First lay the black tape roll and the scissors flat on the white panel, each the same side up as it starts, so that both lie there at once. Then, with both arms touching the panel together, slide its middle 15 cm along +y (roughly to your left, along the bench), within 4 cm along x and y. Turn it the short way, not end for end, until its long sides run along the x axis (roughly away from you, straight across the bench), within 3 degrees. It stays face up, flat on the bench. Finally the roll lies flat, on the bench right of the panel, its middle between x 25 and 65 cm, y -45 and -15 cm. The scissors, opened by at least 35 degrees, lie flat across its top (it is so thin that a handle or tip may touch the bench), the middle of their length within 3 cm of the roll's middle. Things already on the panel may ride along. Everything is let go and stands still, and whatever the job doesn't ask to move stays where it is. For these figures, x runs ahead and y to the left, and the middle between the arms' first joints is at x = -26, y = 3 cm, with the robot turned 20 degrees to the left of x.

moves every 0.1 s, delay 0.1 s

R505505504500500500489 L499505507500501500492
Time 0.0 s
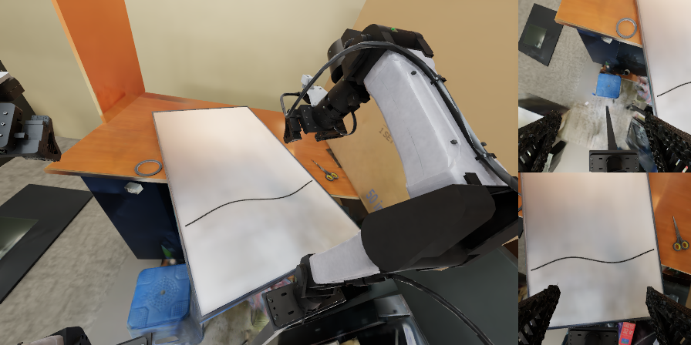C542 R538562352483588544594502533094 L411562308487589543595500530094

R510509508500501500489 L498509513500502500492
R522520519499501500484 L496520530501504500487
R529528528499500500489 L494529545501507500491
R539538539499499500484 L491538562503509501486
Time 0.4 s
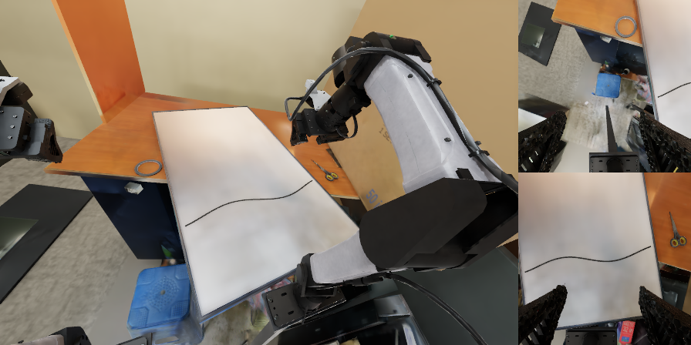C542 R543566354486589543596501529076 L410566312489590542596499528081

R543543546500497500489 L488542573505510501491
R546545550502497500483 L488543580507512502487
R546544552503496500489 L488541583508513502491
R546543553503496500484 L490540584509514502487
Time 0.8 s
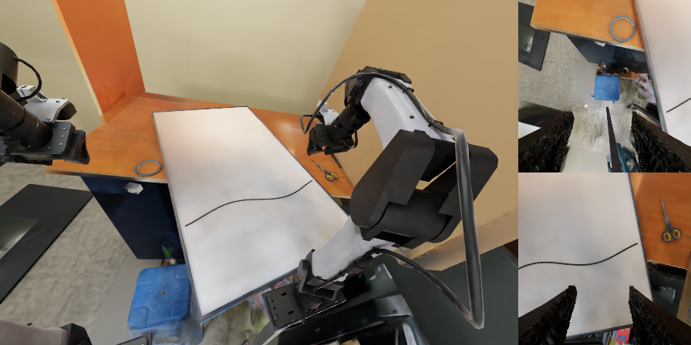C542 R559581366489592538597502523055 L407582331493591540598498520064

R547543553504496500489 L491539584509515502491
R549543553504497500483 L491535586510515502487
R550538555505497499489 L491530589512515502491
R551534558506497499484 L492530588512515502487
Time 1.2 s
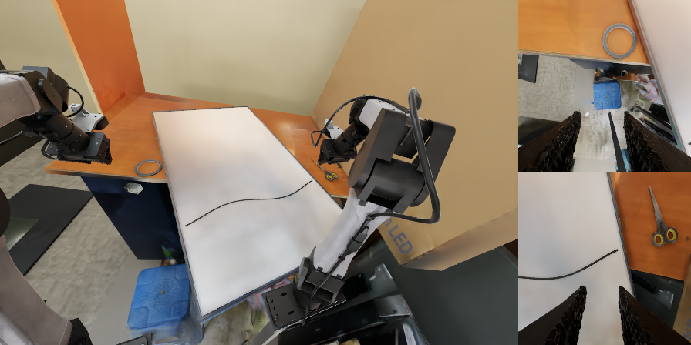C542 R576600380489593534598504521034 L403601353498591541600498509048

R552533558506497499489 L493533586510516501491
R546534551505498499494 L495534578509515501495
R540535544504498499500 L497535569507514500500
R527533534503498500500 L502533551506512499500
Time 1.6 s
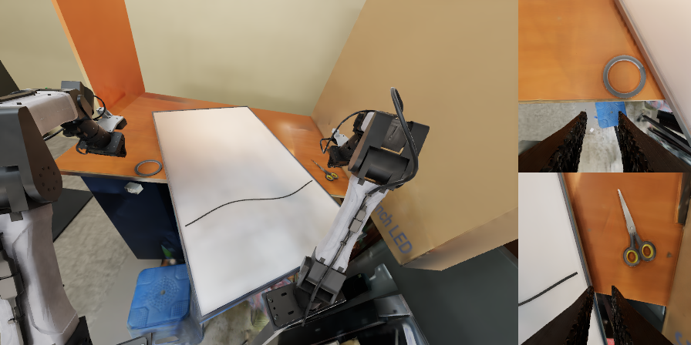C542 R593614395491593535598502520021 L398615378502589546600499498037

R519530528503498500500 L504531540505510499500
R510525518503498500500 L508528523503508499500
R505521513503497500500 L508522518504506499500
R502515510504498500500 L508515514504505499500
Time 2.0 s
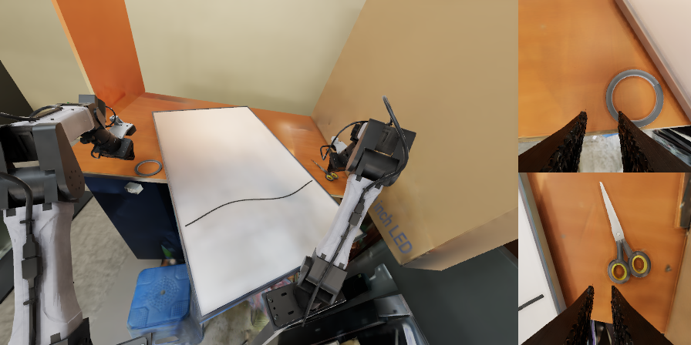C542 R599625402492593535598501520021 L397627387505588547600499492037

R501515507502498501500 L507512512504504499500
R498515503501498502500 L508513508502504499500
R497514501500498503500 L509514506501504498500
R497512499499498503500 L509514504500504498500
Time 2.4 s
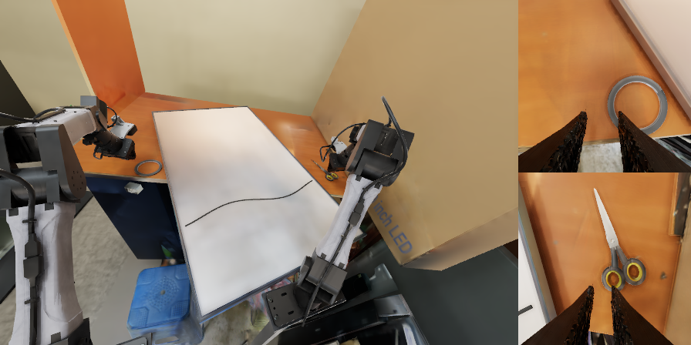C542 R600627404493592538598499520021 L396627390504587550600500491037

R496511499499498503500 L509514503500504498500
R496511498499498503500 L509513503500504498500
R496511498499498503500 L509513503500504498500
R496510498499498503500 L508511503500503498500
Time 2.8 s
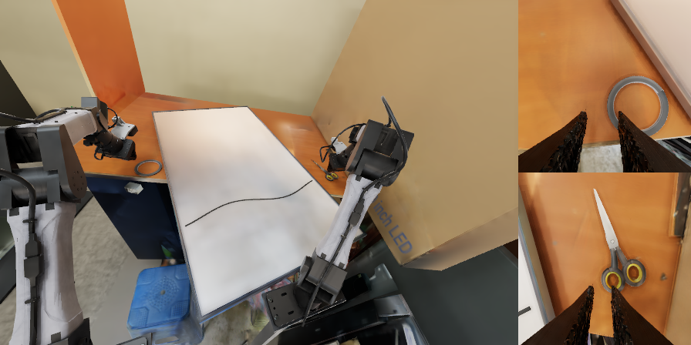C542 R600627404493592538598499520021 L397628390505587550600500490037

R497507499 L506507502
R499503499 L503502501
hold
L499498500
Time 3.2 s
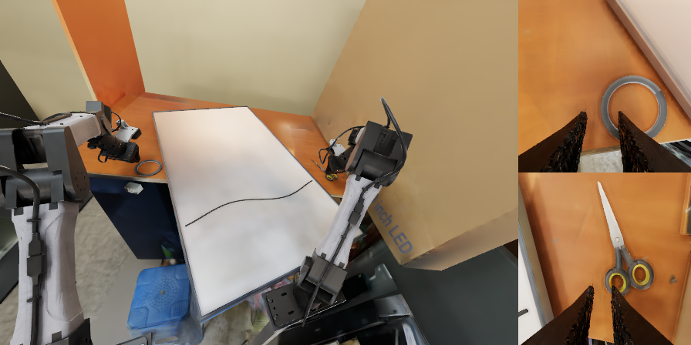C542 R599630404490592537598501522021 L399631391508587549599498488037

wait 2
L499498499
L499498500
L499498500
L499497500
L499497500
R500501502 L499499501
R501503503 L500502503
R503508505 L501507505
R504513508 L502512508500500501500
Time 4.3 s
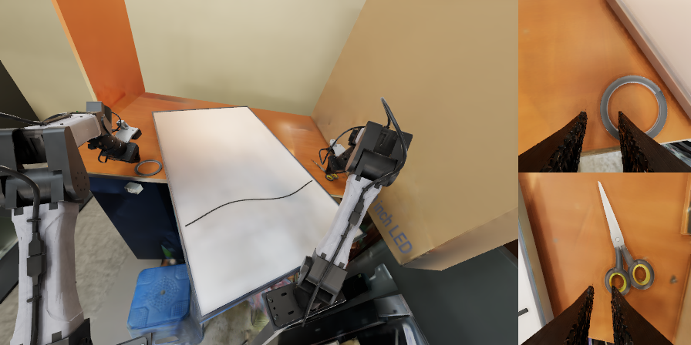C542 R599630404490592537598502522021 L399631391508587549599498488037

R504517509500501499500 L502517508
R505516509 L502520508
R505511510 L501517507
R504510508 L499514507
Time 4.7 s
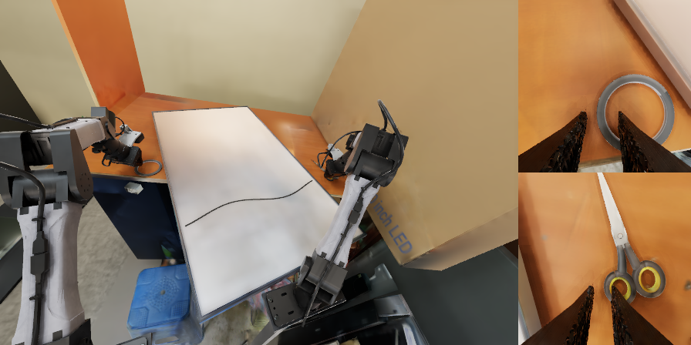C542 R600636404489593536598503522021 L400636391509587548599497487037

R503510506 L498512505
R502511503 L499514502
R501509502 L500515500
R501508501 L500514499
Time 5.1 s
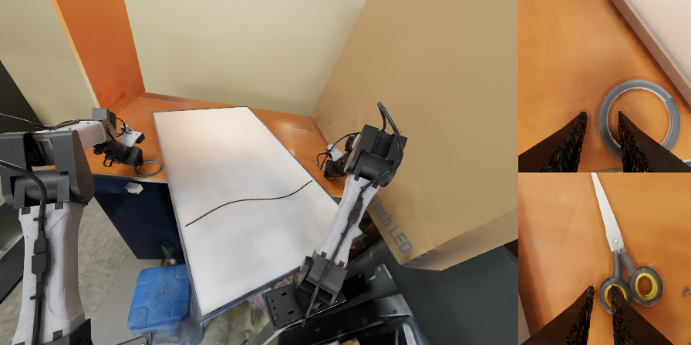C542 R601637406490592538598501522021 L400637393508586551599499487037

R501506501 L500511499
R500505501 L500511499
R500506501 L500510499
R500506500 L500510499
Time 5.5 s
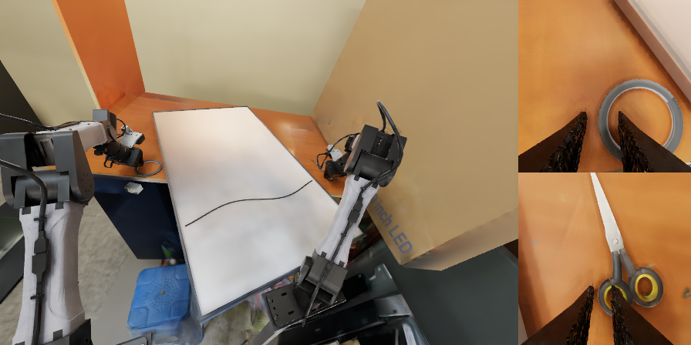C542 R601638406490592538598501522021 L400638393508586551599499487037

R500505500 L500509499
R501503500 L500506499
L500506499
L500505498
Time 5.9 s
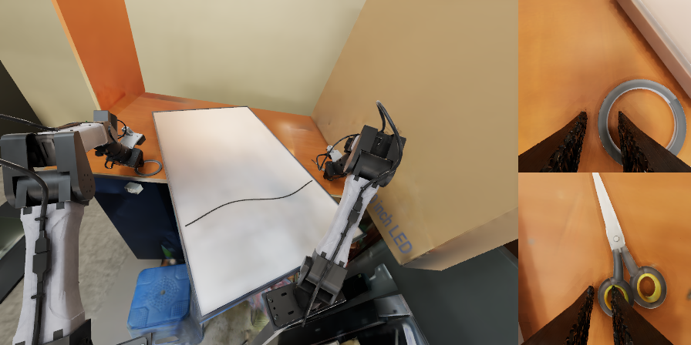C542 R601639406490592538598501522021 L400639393508586551599499487037

L500505498
L500505498
L500505497
L500505497
L500505498
L500504498
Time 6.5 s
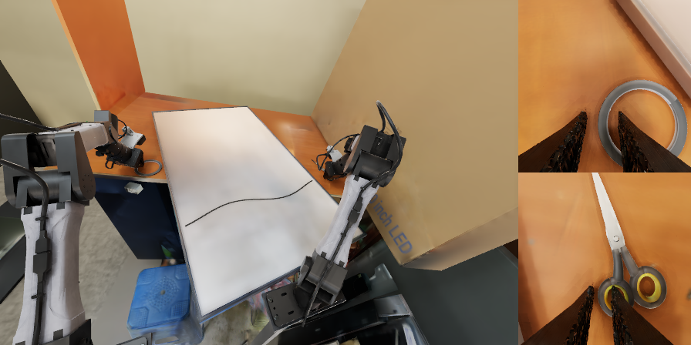C542 R601639406490592538598501522021 L400639393507586551599499487037

L501505498
L501504498
R500501500500500500494 L501503498499500499493
R500501500500500500494 L500501499499500499493
R500500500500500500487 L501501499499501499471
R500501499499500500489 L502501498499501499475
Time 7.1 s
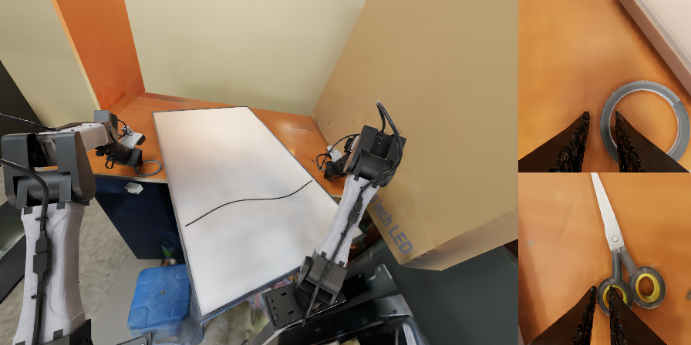C542 R601639406490592538598501521014 L399639394506586551599500488024

R500501499499500500494 L502501498498501499489
R500501499499500500495 L502501497498501499495
R500500499499500500495 L502501497498501499495
L503501497498501499495
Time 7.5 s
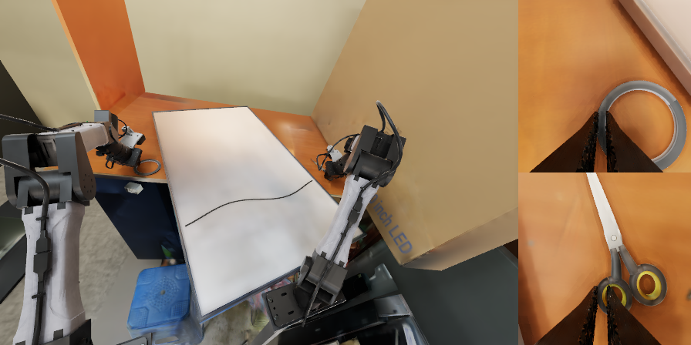C542 R601639406490592538598502521012 L399639394506586551599500488011

R501495500501500499490 L501500496
R501490501 L500500497
R502477502504500498490 L495499496499500499490
R502465504506500497490 L489498494499499499490
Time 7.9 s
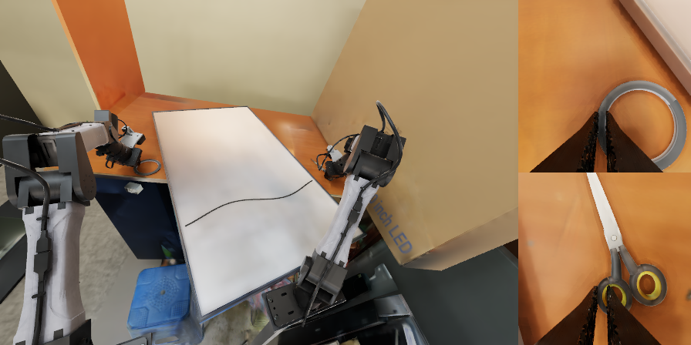C542 R601639406490592538598502521012 L399639394506586551599500488011

R503453506509500495490 L488498494
R503441508511500494490 L490498495
R504436508512500494490 L490498495
R503434509513499495490 L490498495
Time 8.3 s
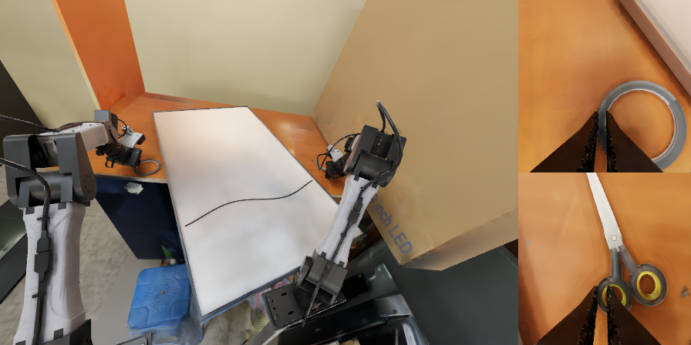C542 R602637406493592538598499521012 L399639394506586551599500488011

R501441508512499496490 L490493495501498500490
R499450506510499497490 L490488496
R499456506509499497490 L489476498504498501490
R499457506508499497490 L489467498505499502490
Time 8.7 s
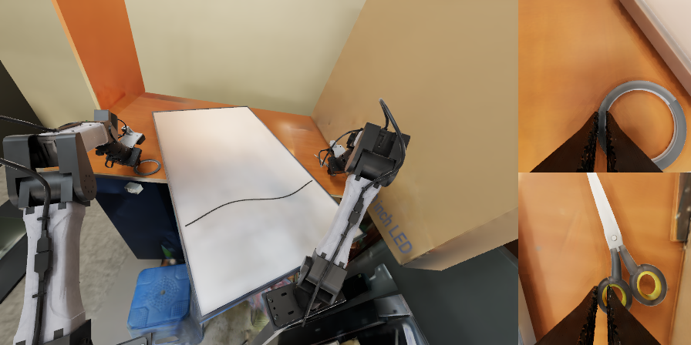C542 R602632407494591541598497520012 L399639394507586551599499488011

R499457505508499497490 L489464499506499502490
R500457505509499497490 L489458499507499502490
R500458505508499498490 L488452500507498503490
R499465504507499498490 L488448501508498503490
R498478503504499499490 L489445502509499504490
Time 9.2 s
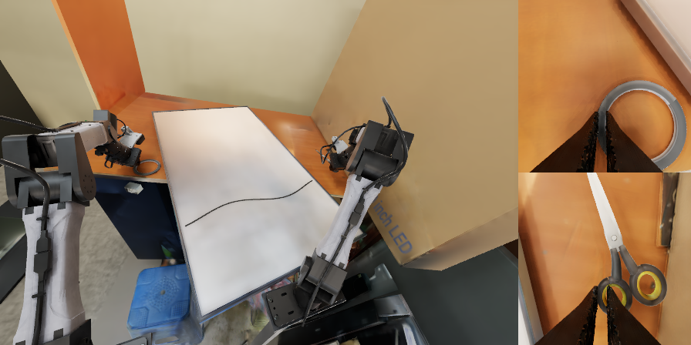C542 R603625408497589545598493520011 L399639394507586550599499488011

R497491502 L488441503510499504490
R498499501 L488441503510499504490
L489438506511499505490
L489436508512499505490
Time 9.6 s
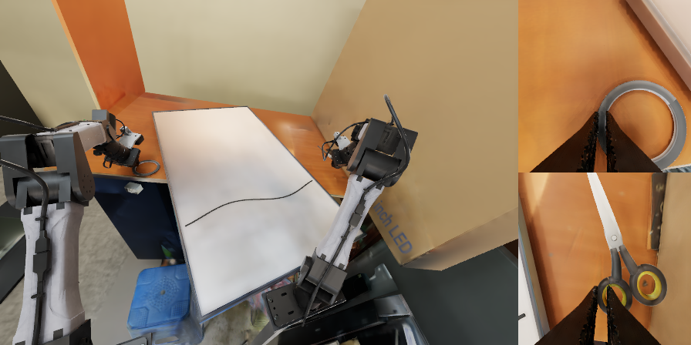C542 R603622408497588547598492520011 L398639392507587549599498488011

R499499502 L489433509513499505490
R499499502 L489431510514499506490
L489431510514499506490
L488432511514499506490
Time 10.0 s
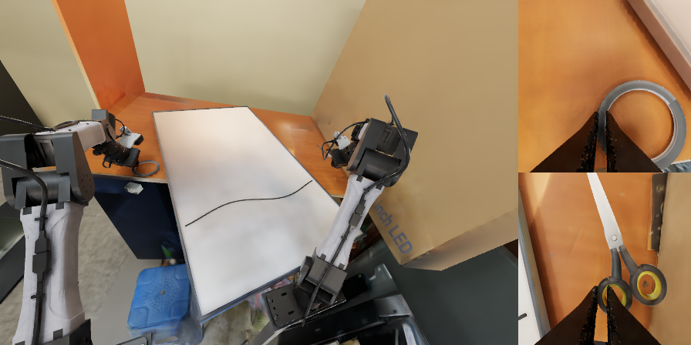C542 R603621408497588547598492520011 L399638392508587548599498488011

L489435511514499506490
L489437510513499505490
L489438510513499505490
L489438510513499506490
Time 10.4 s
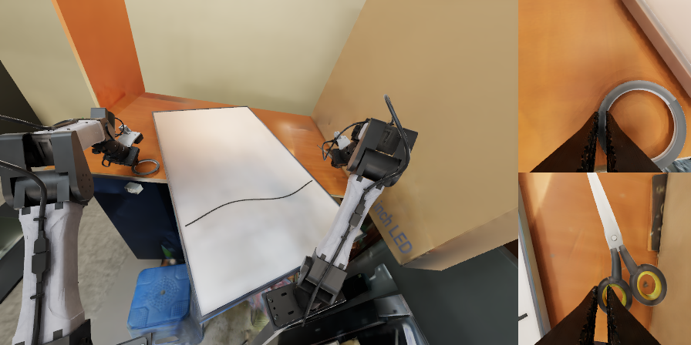C542 R602621408497588548598493520011 L398637392507587549599498488011

L489439511513499505490
L492447510512500505490
L494461508509500504490
L497476507507500503490
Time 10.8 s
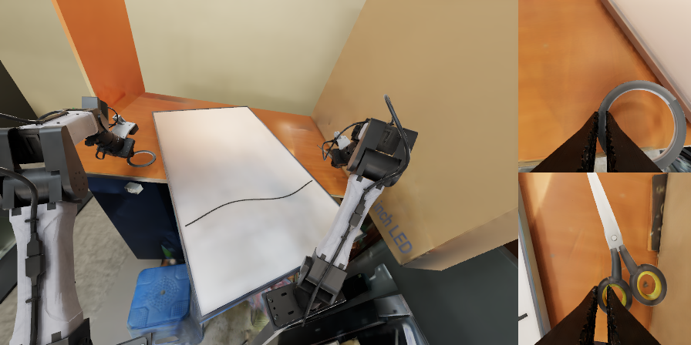C542 R602621408497588548598493520011 L396626393504583555599502490011

L499491505504501502490
L500500503
L501504501
L501504500
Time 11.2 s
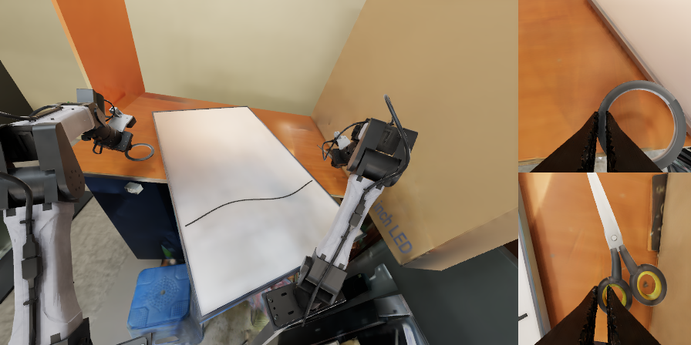C542 R602621408497588548598493520011 L395621395503581559599504490011

L501503500
L501502500
hold
hold
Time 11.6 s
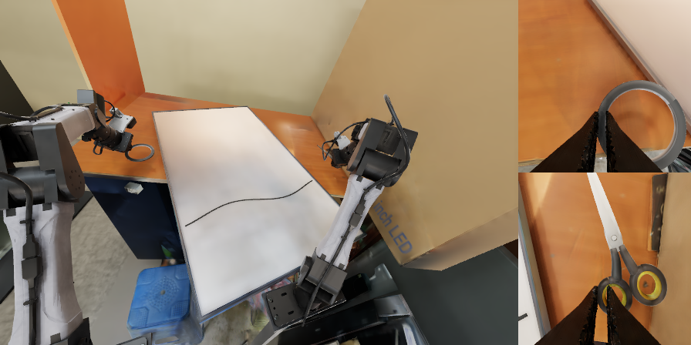C542 R602621408497588548598493520011 L395621395503581559599504489011

R496500500 L509500499498501499490
R491500499 L517499497497503499490
R481498496 L537497494495506498490
R469497494 L555494489492509497490
R456493491 L579491481490513496490
R450488492 L591488475490516497490
R451485493503503498490 L593490465492516497490
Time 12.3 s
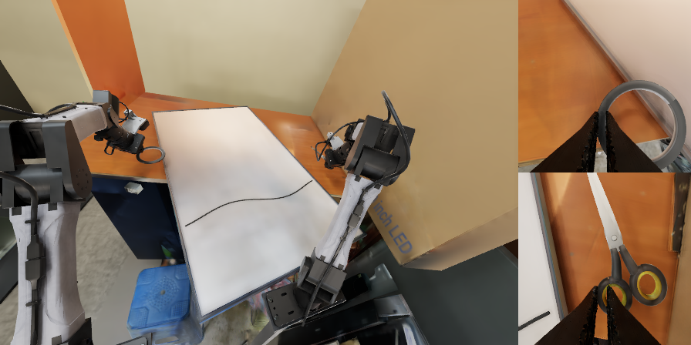C542 R592622406493589546597495523011 L410621393509584554598502480011

R455487492503504497490 L589492460494516498490
R457490491501506497490 L584496457496515499490
R457492490500506498490 L581495462499515499490
R452496489498508499490 L581495464501515499490
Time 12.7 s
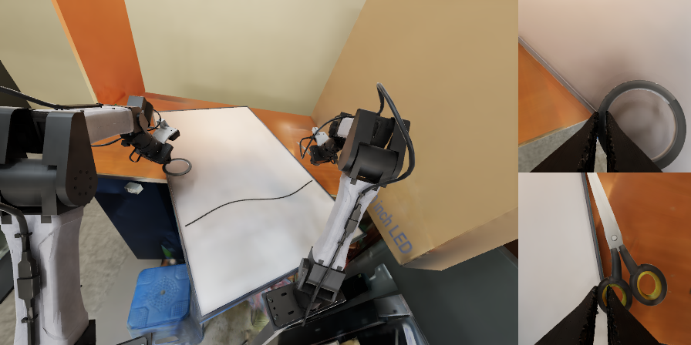C542 R574618404492588547597496525011 L439619379520587544593498463011

R449498487496509500490 L580494465502515499490
R445502485494511500490 L580495464502514499490
R444506482492512501490 L579495464502513499490
R449511479491513501490 L577496464502512499490
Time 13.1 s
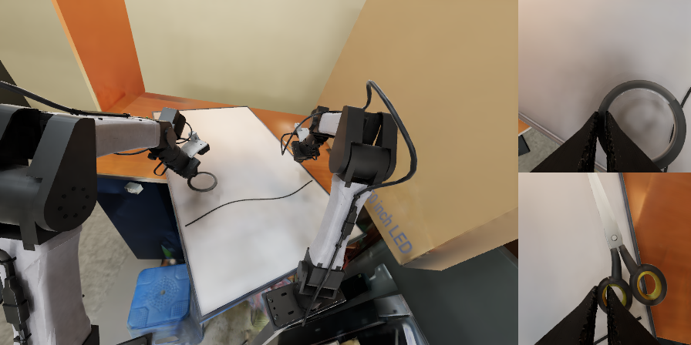C542 R555616403490589545597498524011 L465619365528587540583498445011

R455514476490513501490 L575498465501510499490
R467516477492512499490 L567501468501507499490
R475518479494510498490 L561504471500505499490
R483519481495509496490 L548508476
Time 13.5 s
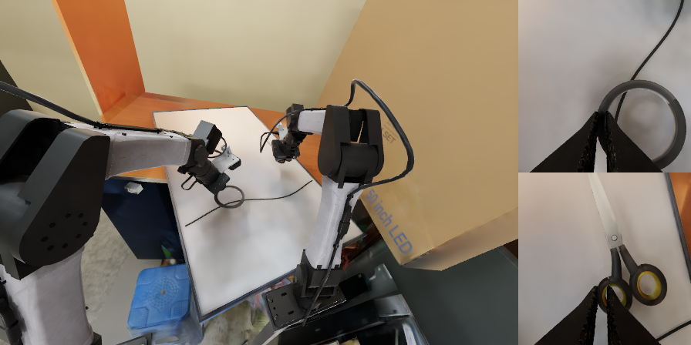C542 R537618400489591540598503520011 L490619353535587536573499432011

R487518486497507496490 L539509481
R493517491499506496490 L528512487500496500490
R497519493500506496490 L521513491500495500490
R501522495500506496490 L514516494500495500490
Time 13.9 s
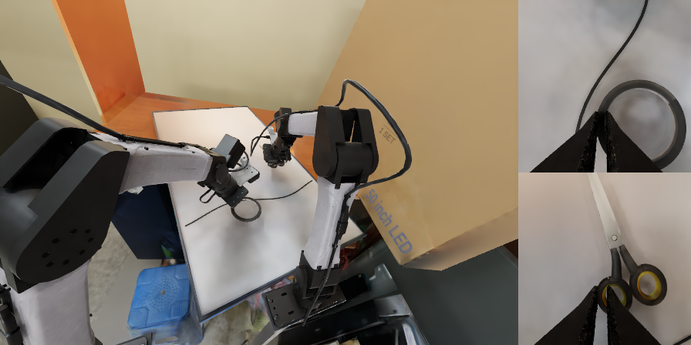C542 R530622396489592537598504517011 L503622346536586535571499429011

R503524496500505495490 L510521496499495500490
R504526497500504495490 L506525497498496500490
R505528497500504495490 L505528499498497500490
R506529496499504495490 L504529499497497501490
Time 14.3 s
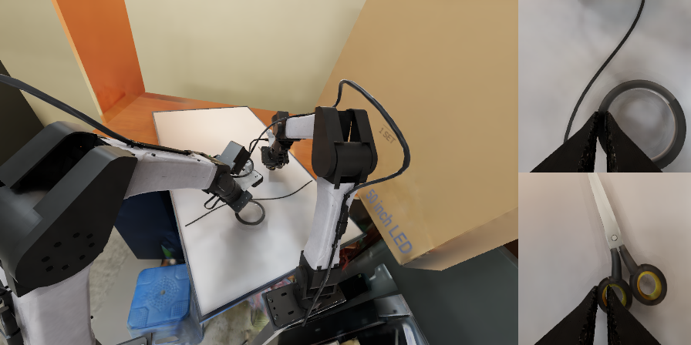C542 R529624396490592539599504516011 L505624346537585537572500431011

R506529496498503495490 L503531498497497501490
R505528496498503495490 L502530496496498502490
R505527495497503495490 L502527495496498502490
R506525493497503495490 L503523496496498502490
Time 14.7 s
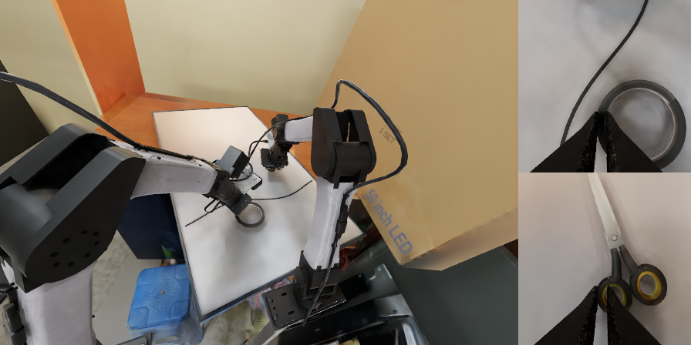C542 R529627397490591540599504515011 L505627346537585539572500431011

R506523493497503495490 L503521496496498502490
R506522493497503495514 L502521495495498502518
R506522493496503495511 L502522494495498502518
R506522493496503495509 L501522494495498502515
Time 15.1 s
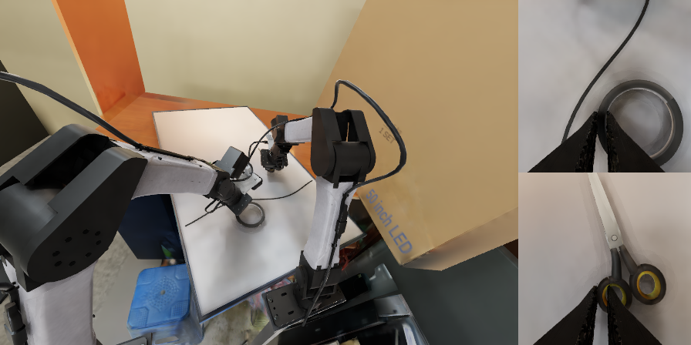C542 R529627397490591541599504515017 L506627347537584539573500431020

R505520492496503496500 L501519494495499502500
R504514493497502497500 L499512496496499502500
R503505497 L499504498
R502501499
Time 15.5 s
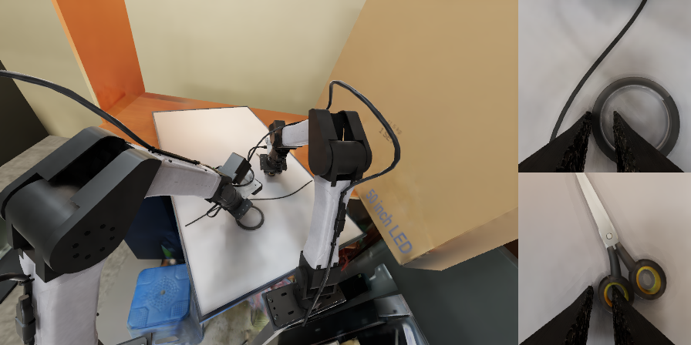C542 R530632395494592538599501513022 L506632345535586536573499432027

R501502499
R501502499
R501501499
R500502499
R500502499
hold
R501501499
hold
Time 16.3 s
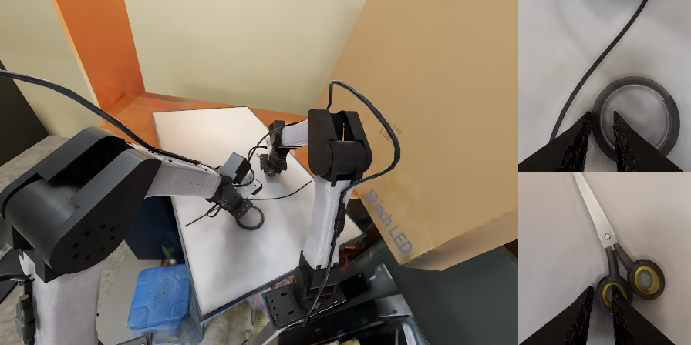C542 R530632395495592539599500513022 L506632345535586536574499432027

hold
hold
hold
hold
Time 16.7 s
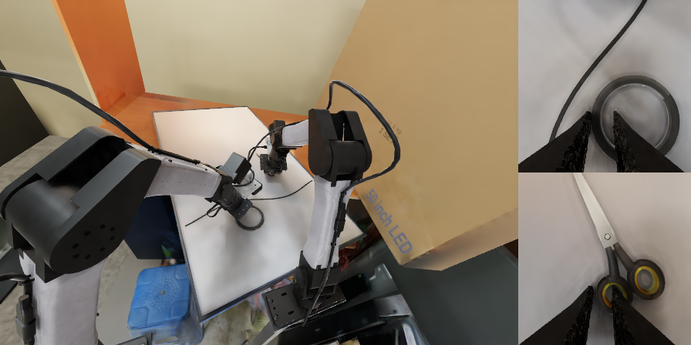C542 R530632395495592539599500513022 L506632345534587536574499432027

R500496499501500500500 L501495501502500499500
R500491500 L501490502503500498500
R500479502505500501500 L501478503505500497500
R499468504508500502500 L502466503508499495500
R499456506510500502500 L496455497507495493500
R498445507513500503500 L491444490507490490500
R498443508514500503500 L479447474502481489500
R498448507513499503500 L469458461496474488500
R504460505509498503500 L458474448488467488494
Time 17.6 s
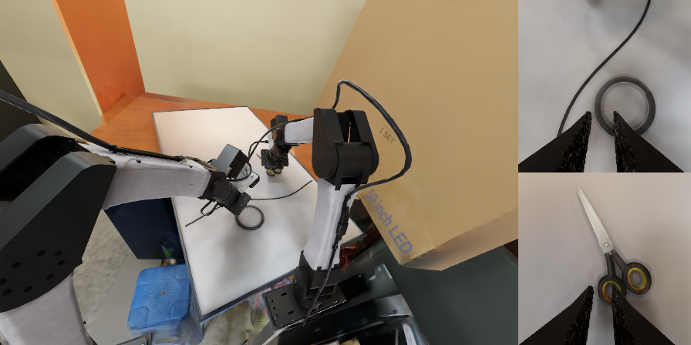C542 R530625397494589544599500512022 L503620341536583542580495441027

R510470504506497504500 L452483441483462488494
R521473503505495505507 L447489437480459488485
R530473503504492507507 L443492435480457488489
R538474501503488510508 L440497433479456488483
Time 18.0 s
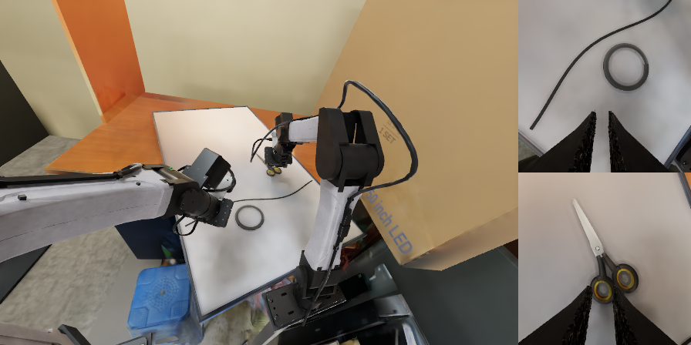C542 R535623398494589546599501512026 L490615322530587539594479473014

R539474500502485511500 L435501431478455488489
R538473501503482512505 L440509436479459489500
R535471504503480513500 L448517439480464489500
R534475506503479513506 L465531451483473491500
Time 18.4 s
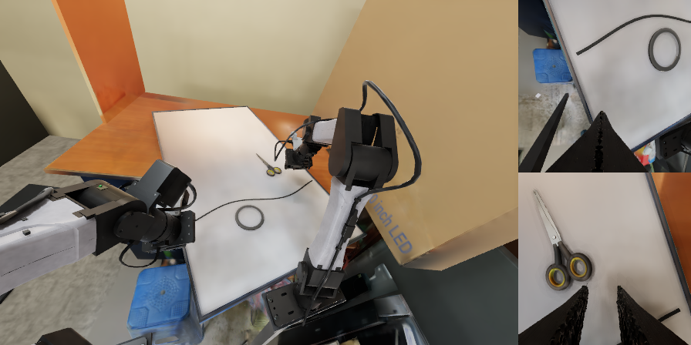C542 R553622397486590542598508516034 L471614304523591534593470519000

R534483503501479513500 L479539462487481492500
R533487498500479514505 L495545478492489493500
R532486496500479514500 L505546493498494494500
R525487496501481514500 L513538508503497494500
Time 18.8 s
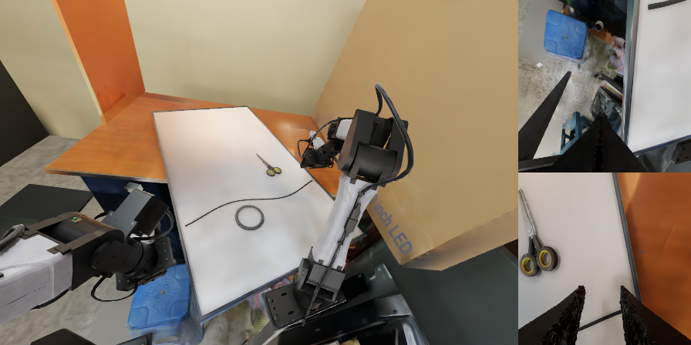C542 R570621399474589538595517527040 L462627291518596522587473542000

R519489496501483513500 L516531515506498494500
R506496494501485512500 L516519517508499494500
R499501495502488510500 L514511517509499494500
R492504495503491509500 L510504514508500494500
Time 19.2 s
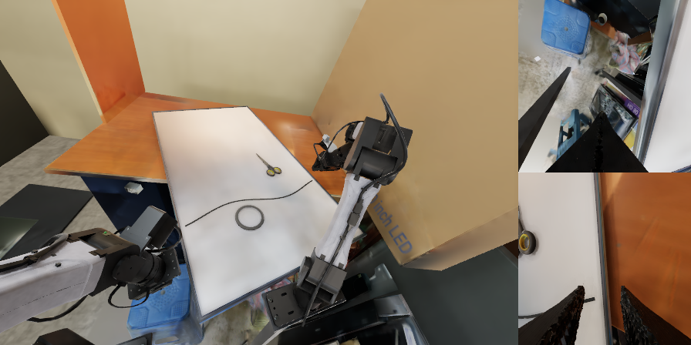C542 R582624399464588532590524535041 L465638291519596520585474545000

R490505499504493507500 L508501510507500495500
R491505501505495507500 L505500506506500496500
R491509502505496507500 L504500503504500497500
R492509503505497506500 L504500501503500497500
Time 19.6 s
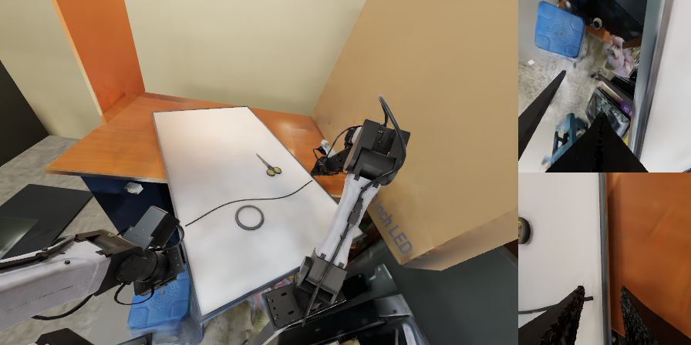C542 R581629397461588529588527539041 L466639294521595524585470544000

R493507505506497506500 L503500501503501497500
R493503506507497505500 L503500501503501497500
R494501507507497505500 L502498502503501498500
R494501505506497505500 L502497503502500498500
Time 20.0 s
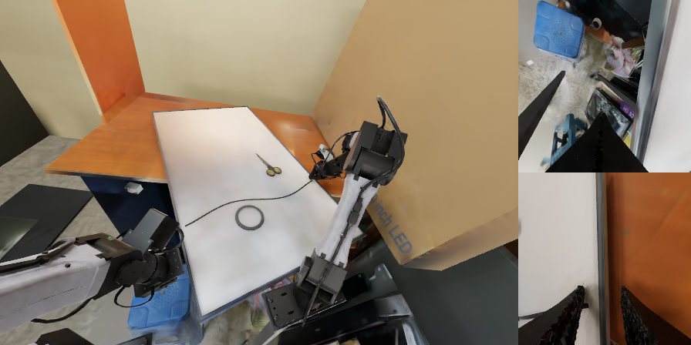C542 R581634396460587529588528539041 L466640294521594525584469544000

R495502504505497504500 L502497502
R495502504505497503500 L501498501
R496502503504497503500
R496501502504497503500
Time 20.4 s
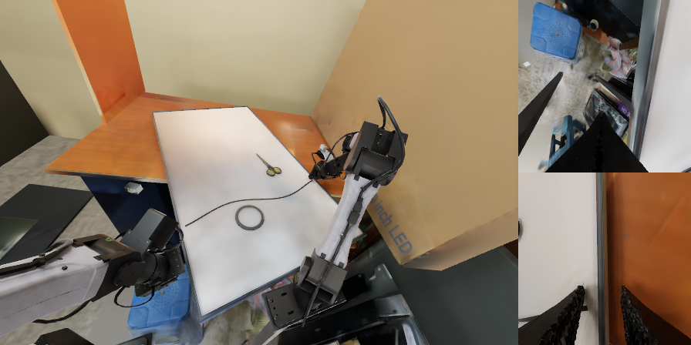C542 R581634397459586530587528539041 L467639294523594526584467543000

R496502502503497503500
R496502502503497503500
R496502501503498502500
R496502500502498502500
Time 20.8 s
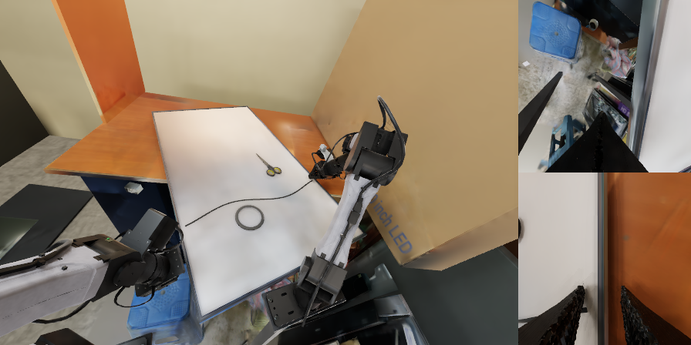C542 R580634398458585532587528541041 L467639294523594526584467543000

R497502500
R497502499
R497502499
R497502499
